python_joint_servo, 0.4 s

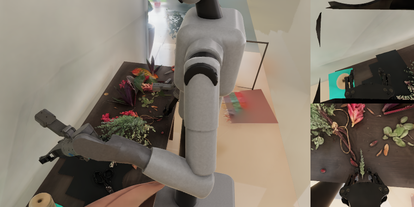R joints -37 50 -37 -125 54 23 -47, 166 -190 28, 44 6 -90, 16 -99 1, 27. L joints 9 25 -18 -116 -9 57 -33, 461 322 231, 77 -22 -60, -27 -96 1, 72. Camera -2 744 848, 18 -76 -62, -97 -23 0
right.servo_j([-0.640, 0.878, -0.652, -2.180, 0.937, 0.407, -0.812])
right.gripper.move(0.027)
left.servo_j([0.149, 0.433, -0.321, -2.030, -0.151, 0.998, -0.585])
left.gripper.move(0.072)

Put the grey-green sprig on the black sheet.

right.servo_j([-0.634, 0.871, -0.658, -2.165, 0.929, 0.400, -0.800])
right.gripper.move(0.026)
